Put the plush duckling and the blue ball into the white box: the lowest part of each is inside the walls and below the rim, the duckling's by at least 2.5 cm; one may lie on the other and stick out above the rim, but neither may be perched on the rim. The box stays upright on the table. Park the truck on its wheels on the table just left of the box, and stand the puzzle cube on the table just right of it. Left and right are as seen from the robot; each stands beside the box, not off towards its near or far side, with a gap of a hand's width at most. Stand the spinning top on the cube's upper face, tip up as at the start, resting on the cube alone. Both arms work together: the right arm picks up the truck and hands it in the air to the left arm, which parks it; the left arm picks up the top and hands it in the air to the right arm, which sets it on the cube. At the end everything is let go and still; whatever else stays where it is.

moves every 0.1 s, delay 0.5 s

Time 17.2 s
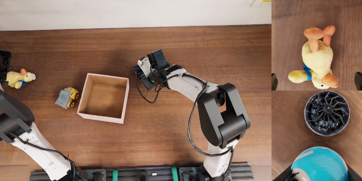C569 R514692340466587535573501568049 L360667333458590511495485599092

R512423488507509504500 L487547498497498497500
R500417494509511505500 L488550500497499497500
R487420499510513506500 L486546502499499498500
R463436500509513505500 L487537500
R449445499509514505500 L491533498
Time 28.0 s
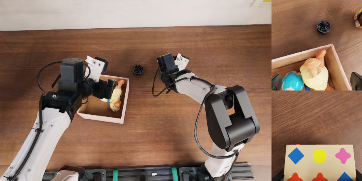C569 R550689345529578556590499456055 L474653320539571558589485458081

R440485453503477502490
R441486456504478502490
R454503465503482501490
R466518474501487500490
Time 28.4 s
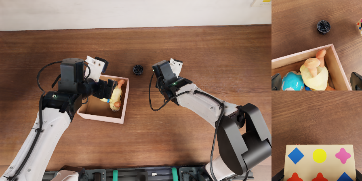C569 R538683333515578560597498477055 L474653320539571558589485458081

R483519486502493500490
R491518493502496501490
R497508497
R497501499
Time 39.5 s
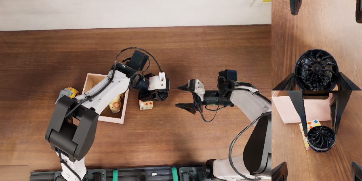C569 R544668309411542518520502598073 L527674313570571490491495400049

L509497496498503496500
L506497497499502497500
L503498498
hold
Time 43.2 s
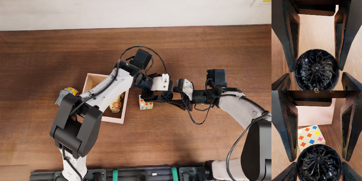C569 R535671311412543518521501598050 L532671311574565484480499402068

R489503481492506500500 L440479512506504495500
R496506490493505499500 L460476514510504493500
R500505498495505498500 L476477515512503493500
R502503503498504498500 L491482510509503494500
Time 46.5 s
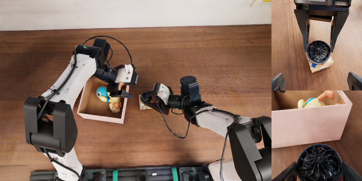C569 R514677310413542526529500596050 L500661314574565484479500402075

R500502501
hold
hold
R500499502
R499498502
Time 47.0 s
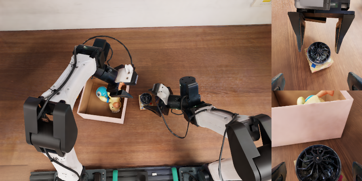C569 R514678310413543526529502596075 L500661314574565484479500402075

R499498502
R499498502
R499498502
R500499501
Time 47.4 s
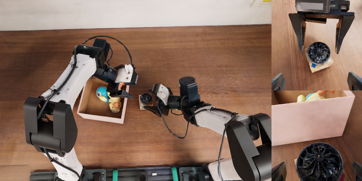C569 R514679310413543525529503596075 L500661314574565484479500402075

hold
hold
hold
R506489497502500500500
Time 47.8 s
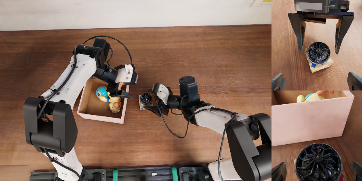C569 R514679310413543525529503596075 L500661314574565484479500402075

R512478494503499501500
R522458495506499502500
R530442498509498503500
R532450498508499503500
R530464496508499503500
R519481494506498503500
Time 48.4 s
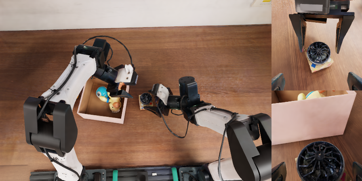C569 R514679309414545524529504596075 L500661314574566484479500402075

R508487497506498503500
R502487499506498503500
R502488500504499503500
R502489500504499502500
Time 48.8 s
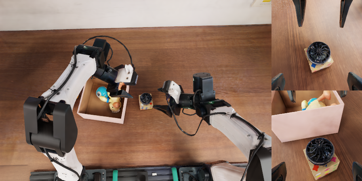C569 R524668307415546524530506595075 L500661314574566484479500402075

R502490500503500502500
R501491501503500502500
R501494501
R500497501
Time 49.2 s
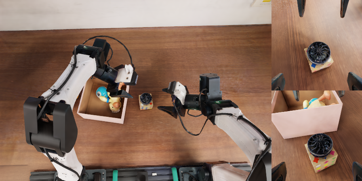C569 R527666306414546524529504596075 L500661314574566484479500402075

R500499501
hold
hold
hold
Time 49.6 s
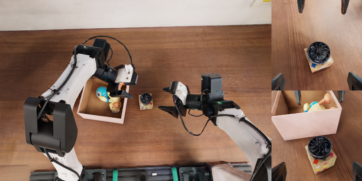C569 R527664305413544525529502596075 L500661314574566484479500402075

hold
hold
hold
hold
hold
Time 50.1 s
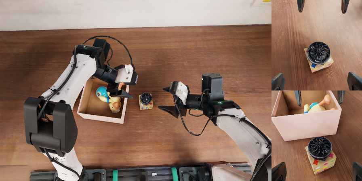C569 R527664306413543525528502596075 L500661314574566484479500402075

hold
hold
hold
hold
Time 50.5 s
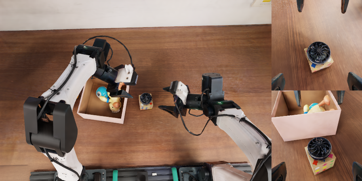C569 R527664306413543525529502596075 L500661314574566484479500402075

done
